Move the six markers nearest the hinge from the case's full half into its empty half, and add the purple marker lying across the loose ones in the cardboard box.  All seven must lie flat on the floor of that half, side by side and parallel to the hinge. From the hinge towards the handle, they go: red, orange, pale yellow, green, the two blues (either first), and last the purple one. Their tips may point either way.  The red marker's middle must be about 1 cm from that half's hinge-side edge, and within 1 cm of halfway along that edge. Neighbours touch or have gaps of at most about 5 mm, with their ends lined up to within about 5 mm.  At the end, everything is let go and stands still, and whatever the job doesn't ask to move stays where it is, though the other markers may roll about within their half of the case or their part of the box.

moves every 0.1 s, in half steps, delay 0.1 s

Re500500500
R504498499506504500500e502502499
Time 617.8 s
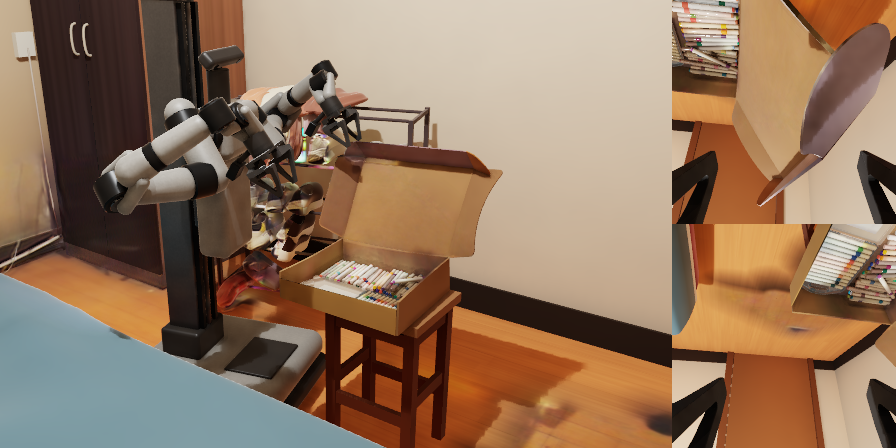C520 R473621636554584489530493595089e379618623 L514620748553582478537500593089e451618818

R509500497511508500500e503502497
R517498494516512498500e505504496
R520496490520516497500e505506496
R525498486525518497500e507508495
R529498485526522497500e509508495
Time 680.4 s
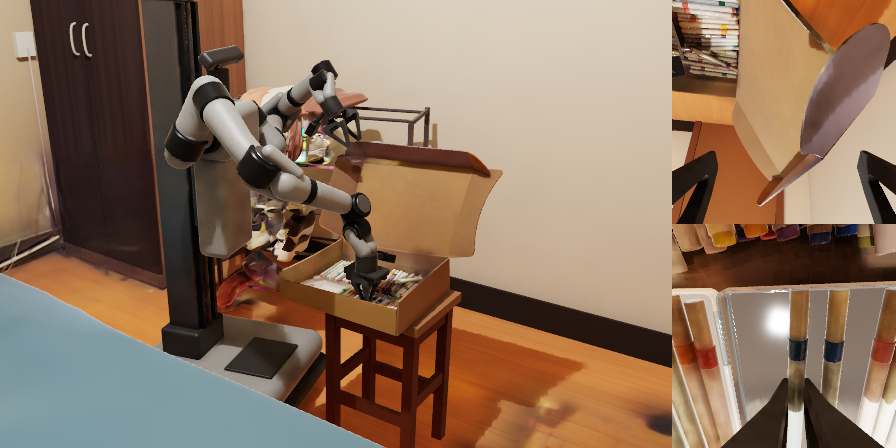C520 R519706659502600503579500439009e456606633 L514620748553582478537500593089e451618818

hold
R497498497
R493496492
R493488492
R493482492
R491472505
R483466513
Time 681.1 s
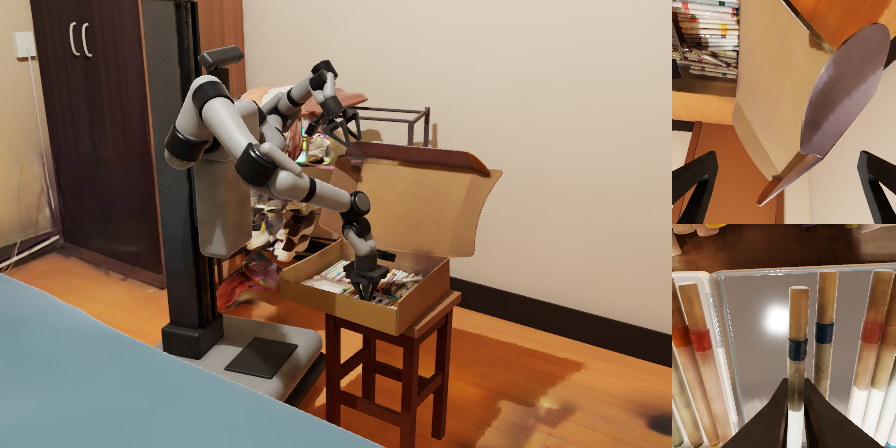C520 R519702658503600503580500440009e455604631 L514620748553582478537500593089e451618818

R468470523
R454478526
R441486537498498501491
R436492541
R449500530
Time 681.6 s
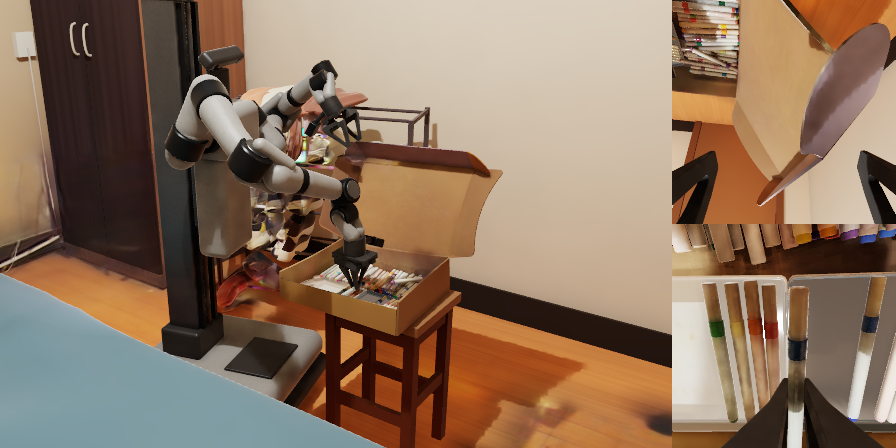C520 R509696666504600503580499440009e452603629 L514620748553582478537500593089e451618818

R456502525
R457500522
R455500529501498504491
R474500516
R479504508
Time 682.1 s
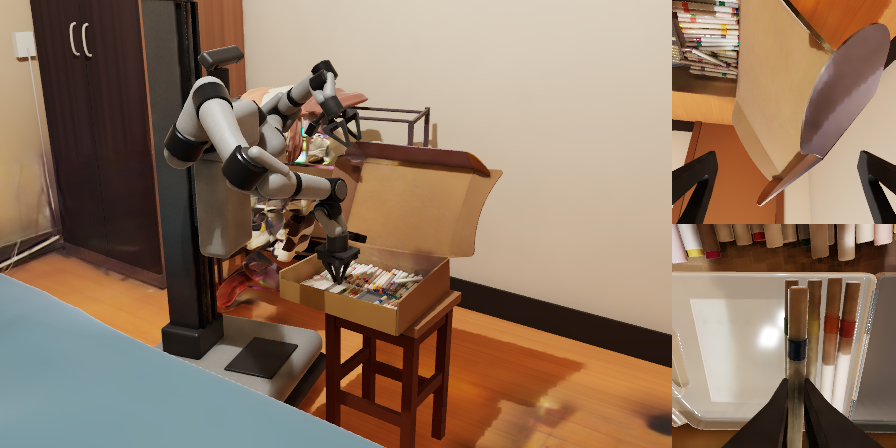C520 R501697673503600503581500441009e449606627 L514620748553582478537500593089e451618818

R478510508
R475510514
R479508512
R488508507
R492512501
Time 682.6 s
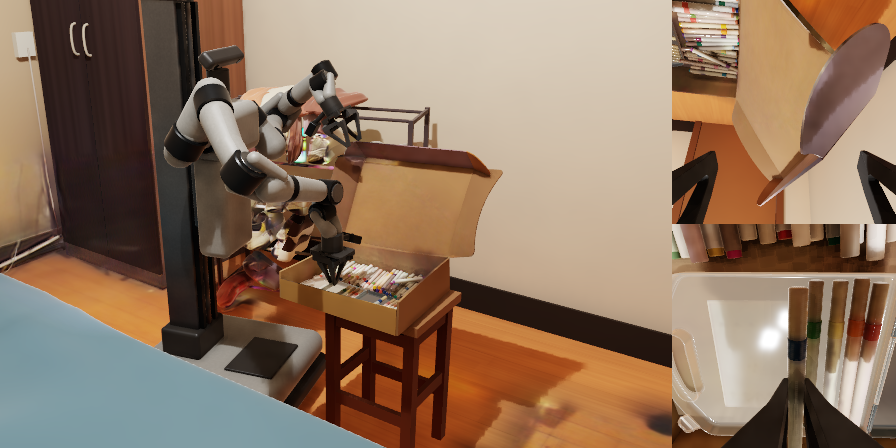C520 R498699674503600503581500441009e448608627 L514620748553582478537500593089e451618818

R494512500
R494514500e503494503
R496514500e506494504
R500508500
R505500502
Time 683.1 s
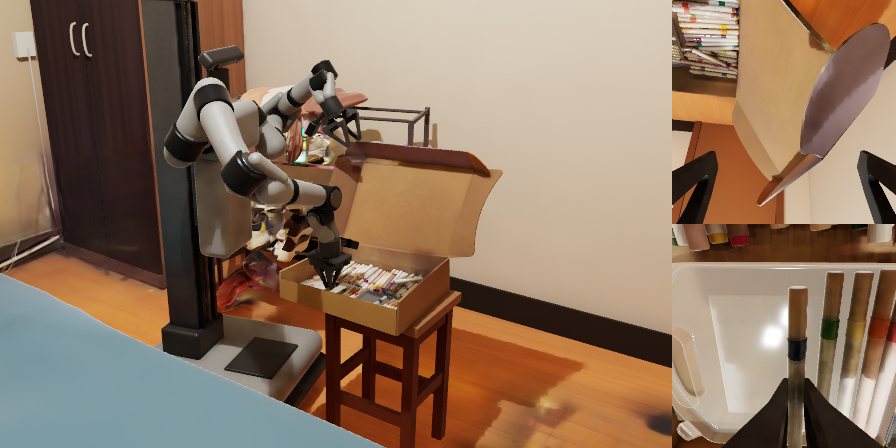C520 R496702674501600503581501441009e449609627 L514620748553582478537500593089e451618818

hold
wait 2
R501506502
R501512504
R501510504
R499512503
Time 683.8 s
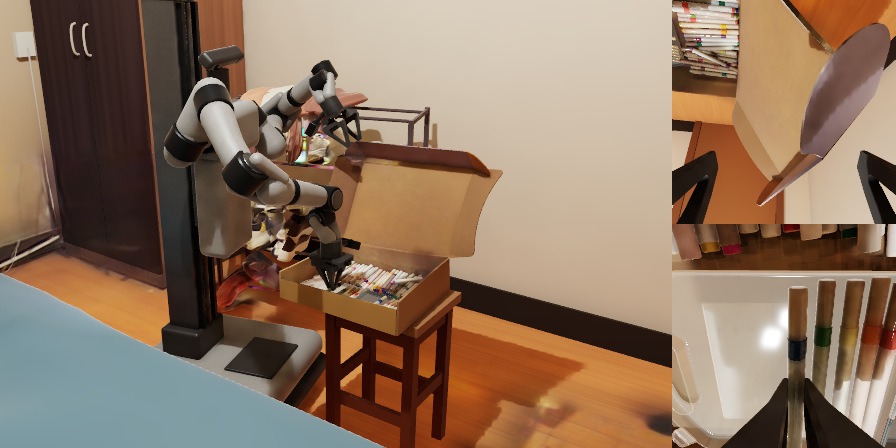C520 R497703675502600503581501441009e449609628 L514620748553582478537500593089e451618818

R498514501
R496512500
R496510501
R498508501
R500504500
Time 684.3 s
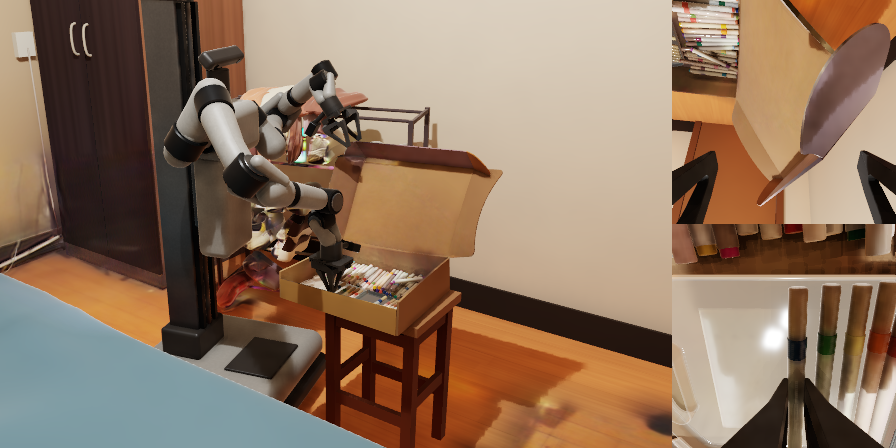C520 R497704675502600503580501441009e450610628 L514620748553582478537500593089e451618818

R499502498
R503502497
R507502495
R503500497
hold
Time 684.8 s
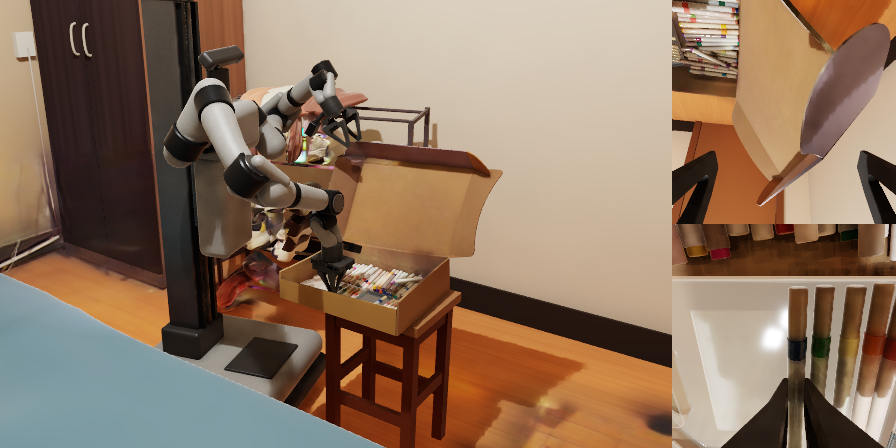C520 R498705674502600503580501440009e450610628 L514620748553582478537500593089e451618818

hold
hold
R500500500500498500514
R500500500500498500506
hold
hold
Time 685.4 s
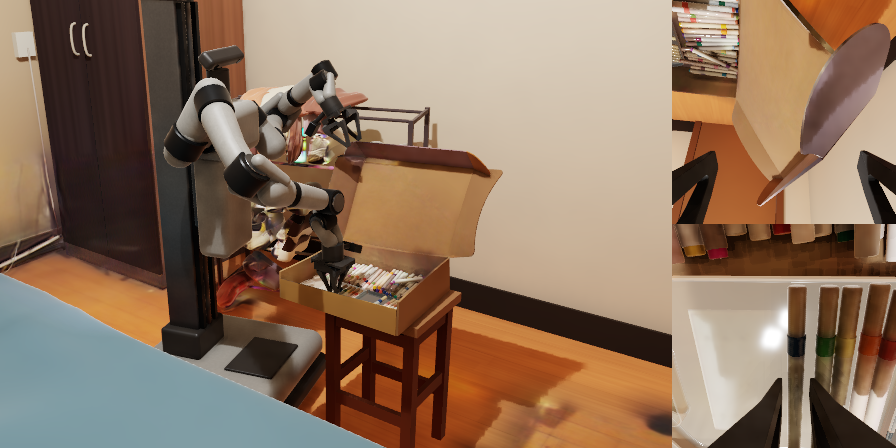C520 R498705674502600503581500441016e450610628 L514620748553582478537500593089e451618818

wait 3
R497494499
R497486497
R502476495
R509470490
R525470480
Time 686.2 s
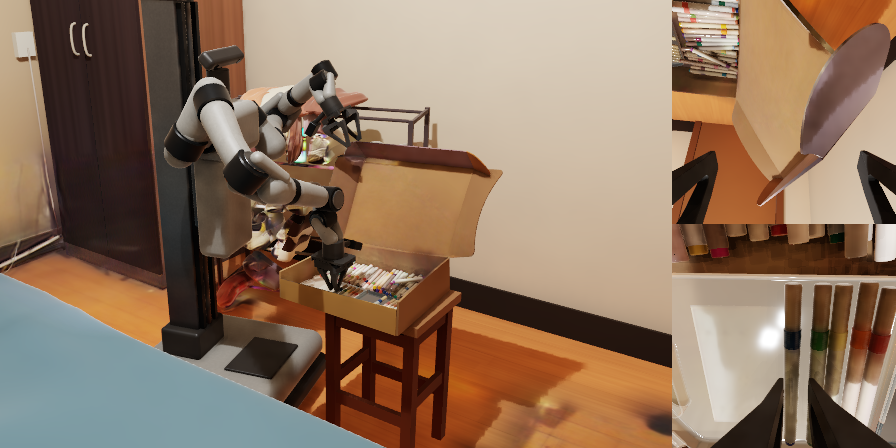C520 R499701673503600503581500442015e450607628 L514620748553582478537500593089e451618818

R536474472
R556480460499502498505
R566484454499504496505
R544488475
R542490476
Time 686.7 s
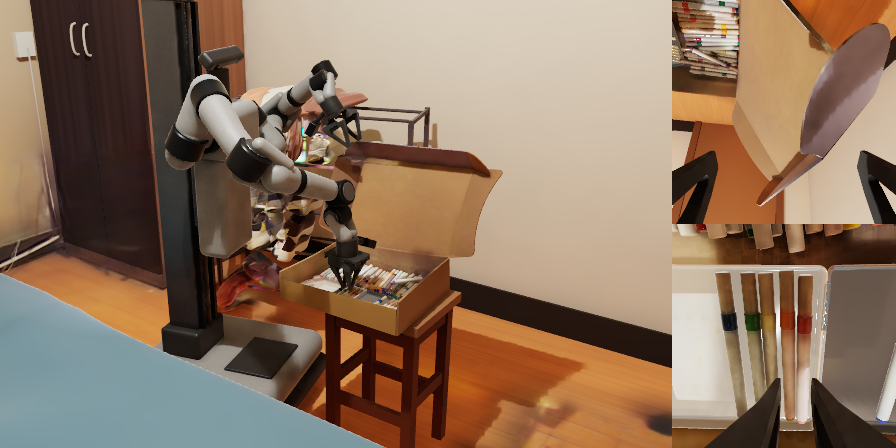C520 R509697665502600502580500440019e452601629 L514620748553582478537500593089e451618818

R549494471
R546494468
R538496475
R534500483
R535498480
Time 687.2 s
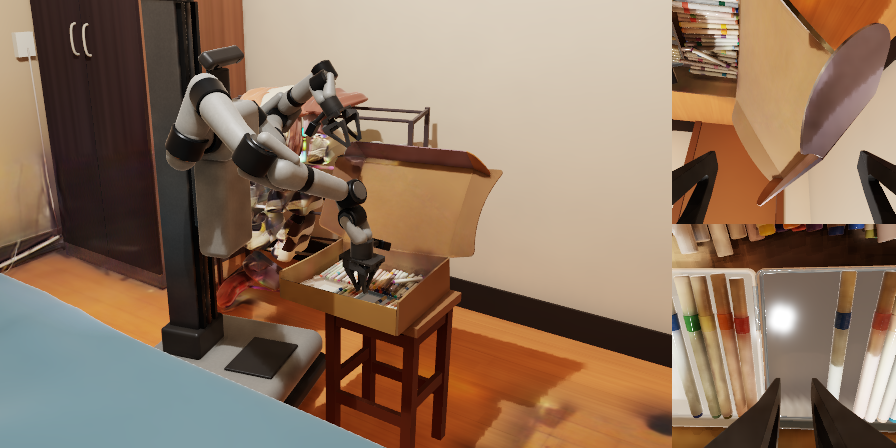C520 R518698659501600503581501441019e455599631 L514620748553582478537500593089e451618818

R525494486
R519502493
R515510494
R514512493
R510512498
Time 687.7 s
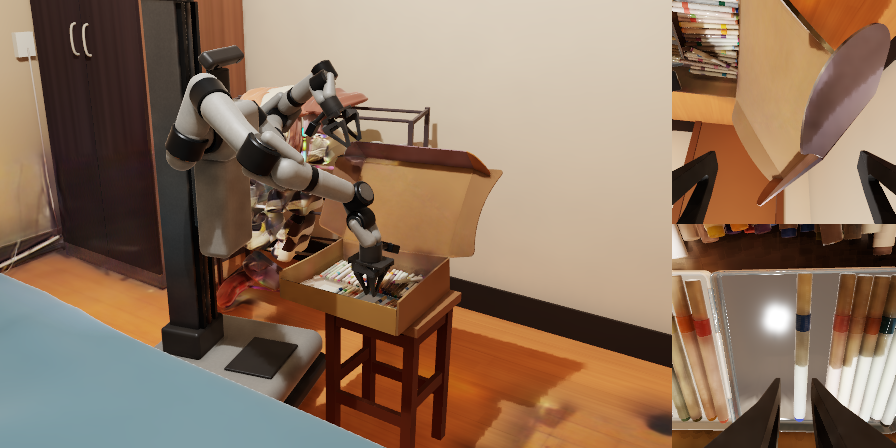C520 R522698656502600502581500441019e457600633 L514620748553582478537500593089e451618818

R506510500
R503510503
R503512501
R504514500
R504508500
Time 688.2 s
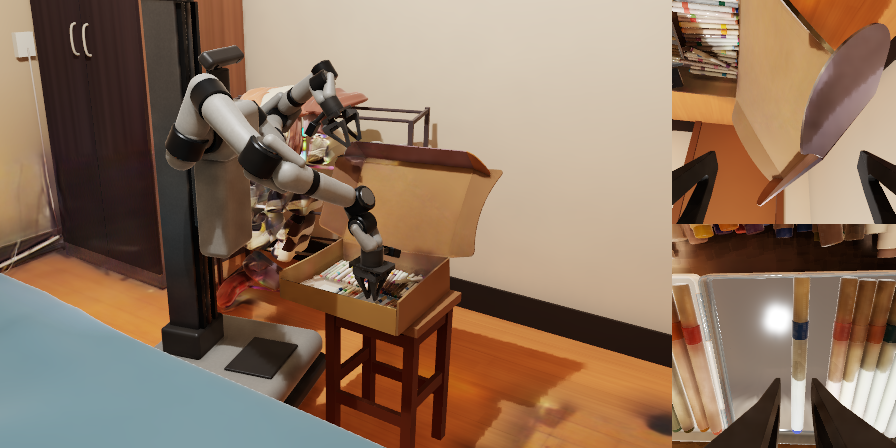C520 R523701656502600503581500441019e458601634 L514620748553582478537500593089e451618818

R503504501
R504500499
R504500500
hold
hold
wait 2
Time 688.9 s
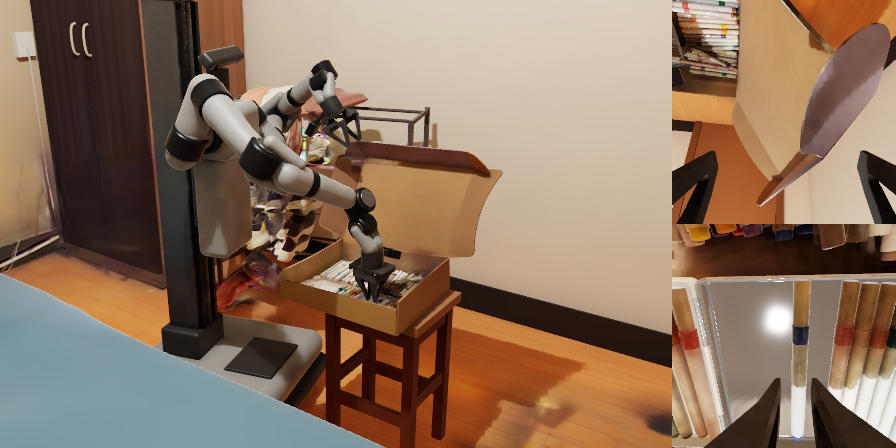C520 R523702656502600503580501441019e458602634 L514620748553582478537500593089e451618818

hold
R501506497
R503510497
R503510497
R503510501
R501510502
R499510503
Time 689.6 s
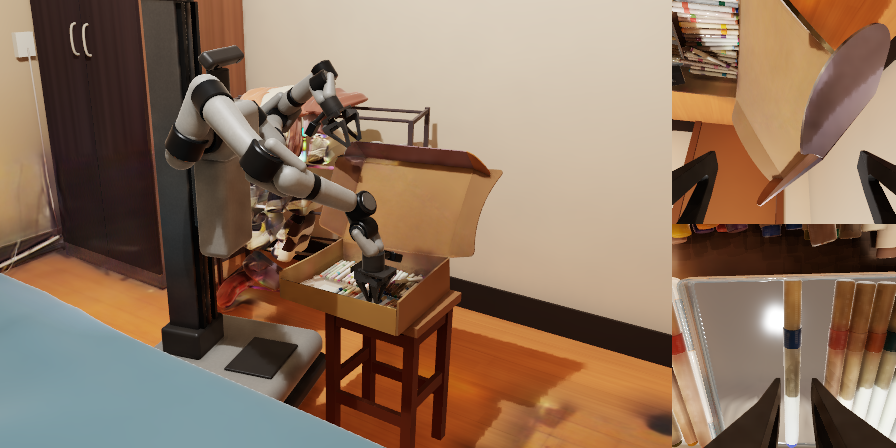C520 R523704655502600503580500440019e458604635 L514620748553582478537500593089e451618818

R498510501
R500508500
R501506502
hold
hold
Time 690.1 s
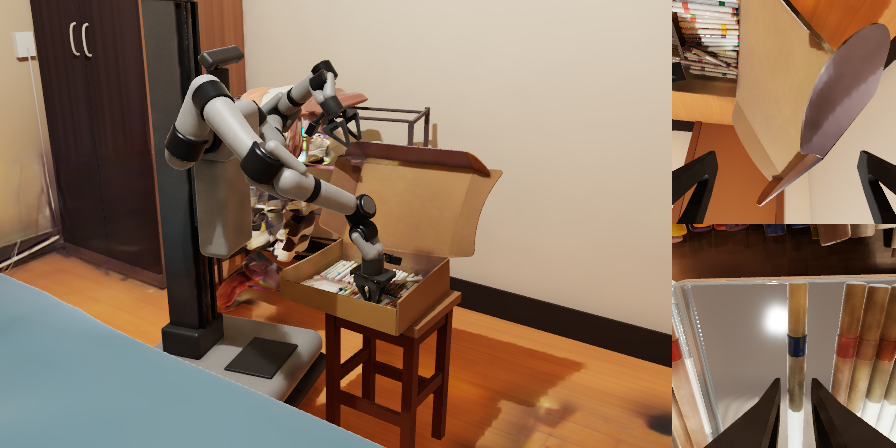C520 R523706656502600503580501440019e458605635 L514620748553582478537500593089e451618818

hold
hold
R502500499500498500487
R501498497500498500487
R497498499501500502494
R498500501
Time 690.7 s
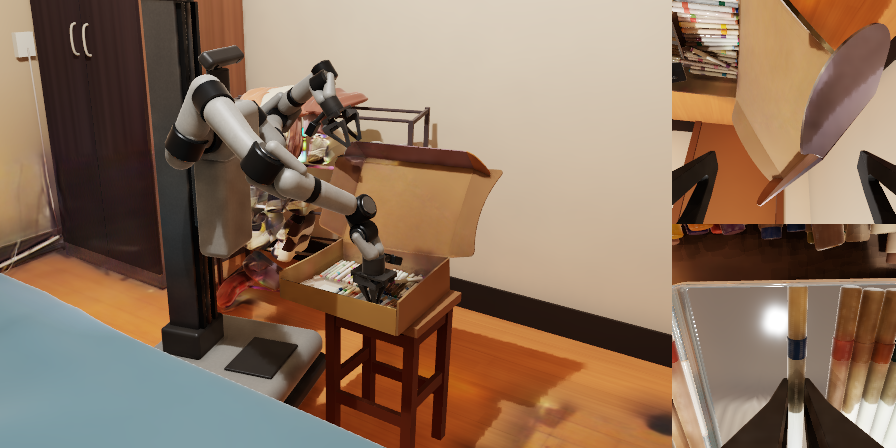C520 R524706656502600503581500441009e459605635 L514620748553582478537500593089e451618818

hold
hold
R497498497
R493494494
R496486495
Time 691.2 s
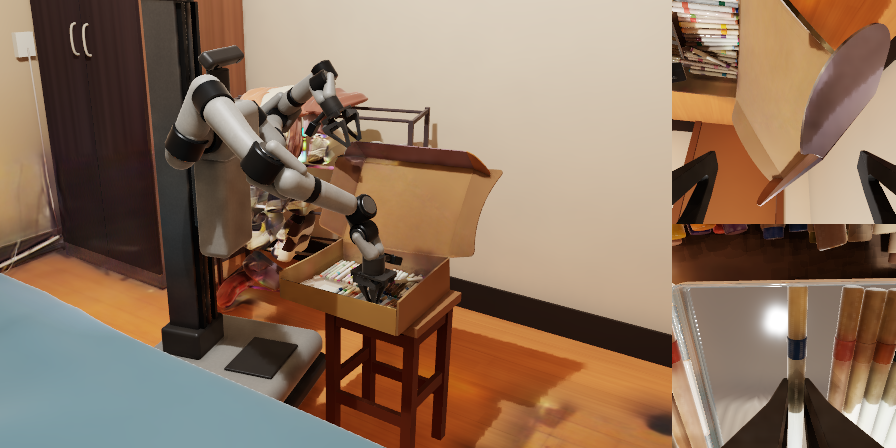C520 R524705655502600503581500441009e458604635 L514620748553582478537500593089e451618818

R495482493
R489476506
R481470513
R466474523
R455480528
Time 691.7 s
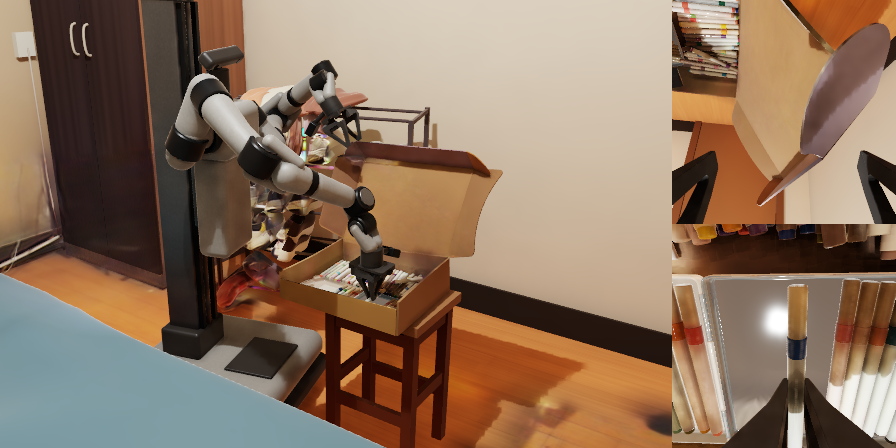C520 R521699657503600504581500441009e456601633 L514620748553582478537500593089e451618818

R441488537
R437492538
R454496526
R450502527
R442500534
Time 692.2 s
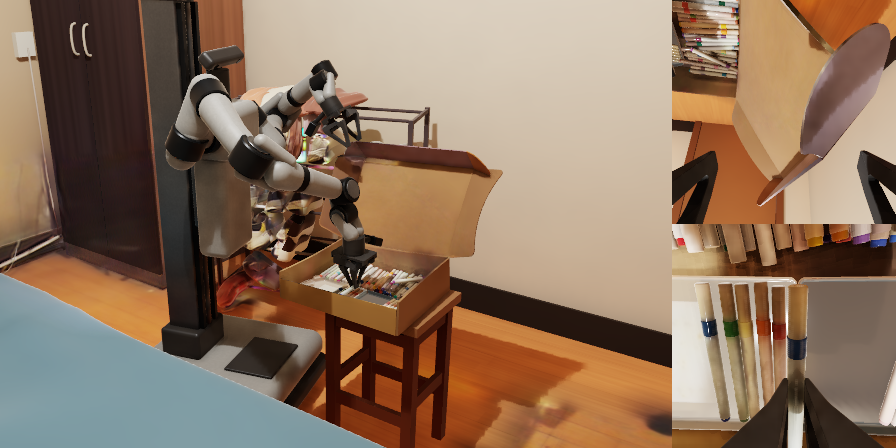C520 R510696665503600503581499441009e452601629 L514620748553582478537500593089e451618818

R446500537
R452502531
R456502525e483526489
R459502526
R477500517
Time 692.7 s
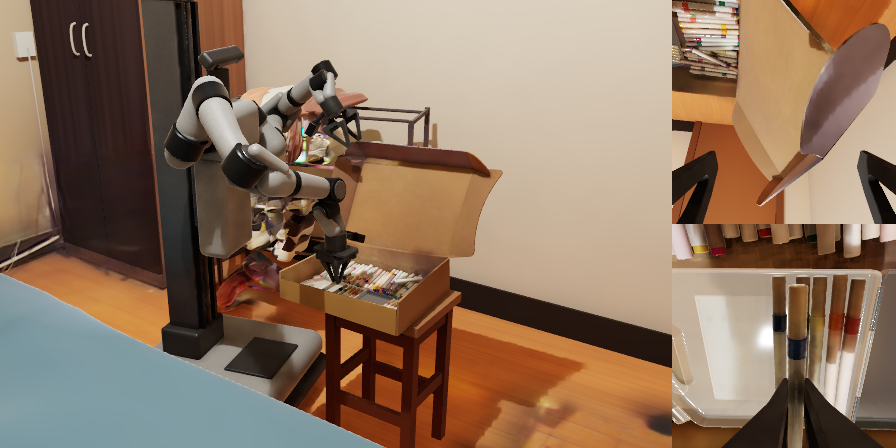C520 R499697674502600504581500441009e449605627 L514620748553582478537500593089e451618818

R480506510
R482508509
R478510515
R481506511
R488508507e503498503
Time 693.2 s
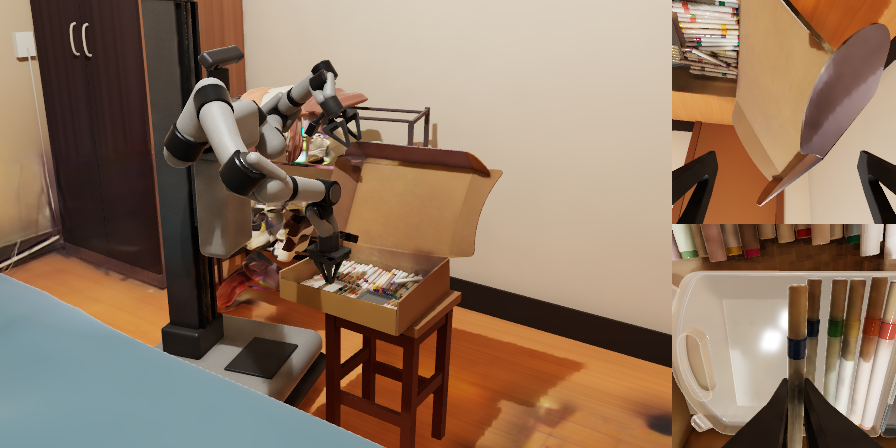C520 R495698676502600503581500441009e448608626 L514620748553582478537500593089e451618818

R493510503e503496503
R498512501
R503510501
R501512504
R499510503
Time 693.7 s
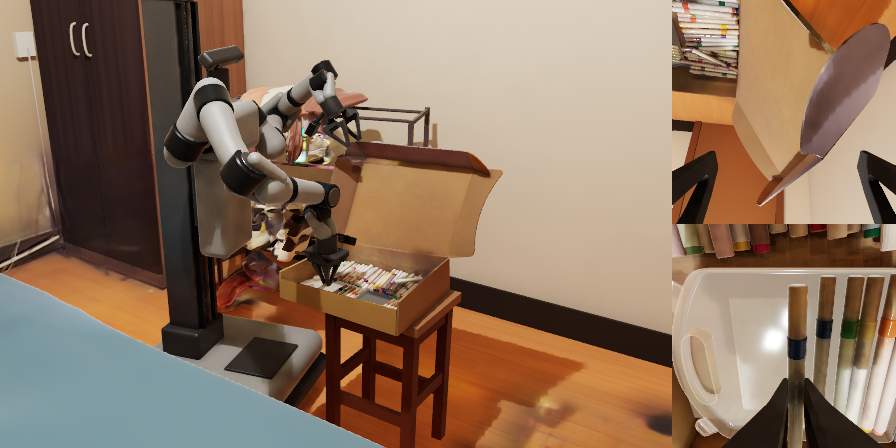C520 R494700676501600504580501441009e448609627 L514620748553582478537500593089e451618818

R498508501
hold
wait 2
R498510501
R498516501
R499512503
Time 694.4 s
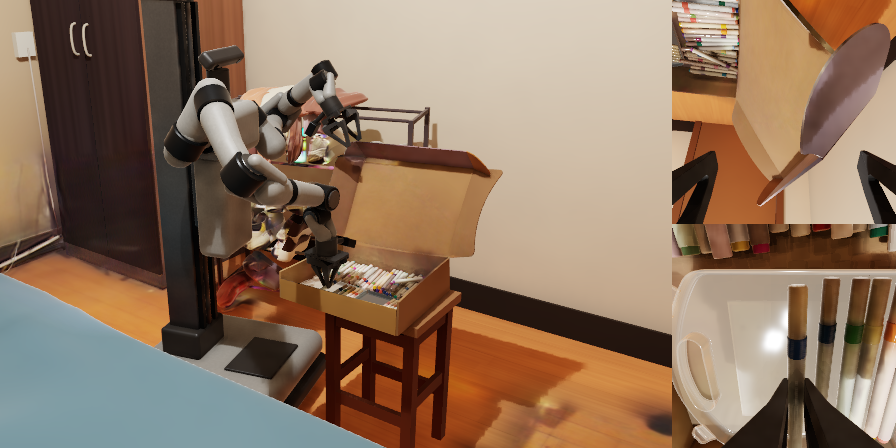C520 R494703676501600504580501441009e448610627 L514620748553582478537500593089e451618818

R501510502
R503510501
R500510500
R498508501
R501506502
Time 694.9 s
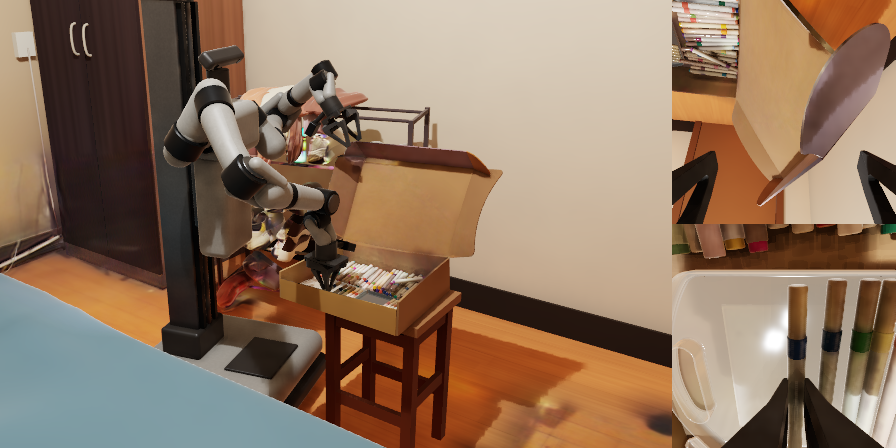C520 R494705677501600504580501441009e449611628 L514620748553582478537500593089e451618818

R502502499
R504498499
R507498497
R509498497
R507498497
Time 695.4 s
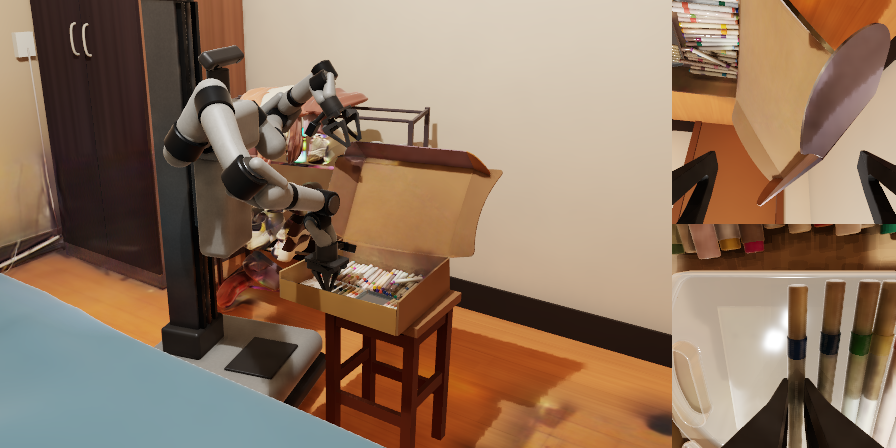C520 R495705676501600504580501441009e449611628 L514620748553582478537500593089e451618818

R504498500
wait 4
R502498499499498498506
R502498499499498498506
hold
hold
